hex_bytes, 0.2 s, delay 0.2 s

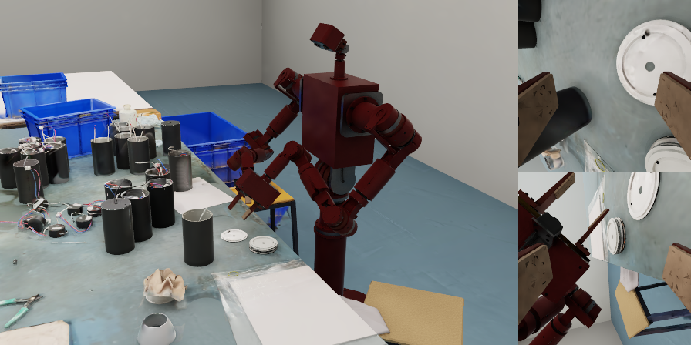R -39 743 1812, 5 25 -97, -2 97 25, 69. L -72 748 1662, -65 73 -20, 68 68 27, 60. Camera 843, 0 34 94, 100 0 0

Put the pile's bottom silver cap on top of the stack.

8008008008008008001048037D183C70B7E47D832A
